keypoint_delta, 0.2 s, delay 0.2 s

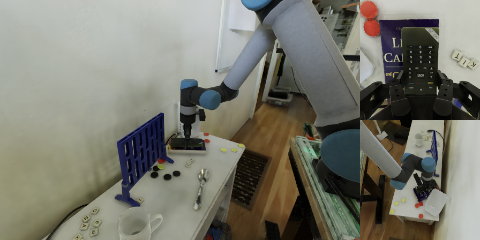R 42 462 754, 0 100 -1, -3 -1 -100, 50. Camera 525, 1 42 91, 100 -1 0

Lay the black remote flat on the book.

R500506500499499460501500540
